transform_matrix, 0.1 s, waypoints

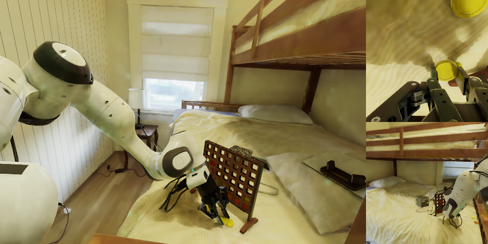R 550 -173 126, 1 -58 -82, 91 -33 24, 30. Camera 30 -280 641, 83 47 -30, 51 -86 5
matrix: 0.406 0.914 0.010 0.550 0.747 -0.326 -0.579 -0.173 -0.525 0.243 -0.815 0.126; gripper: 0.030

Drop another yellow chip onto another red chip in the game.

matrix: 0.408 0.913 0.012 0.539 0.742 -0.324 -0.587 -0.178 -0.532 0.249 -0.810 0.149; gripper: 0.000
